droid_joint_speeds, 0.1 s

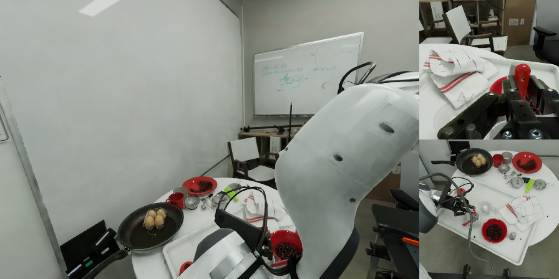R joints 40 66 -10 -80 -40 83 -30, 515 79 197, -18 -96 -24, -98 18 1, 16. Camera 388 543 640, 55 -80 -24, -83 -55 -6

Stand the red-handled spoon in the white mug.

[0.00, -0.03, 0.00, -0.05, 0.00, 0.02, 0.03, 1.00]
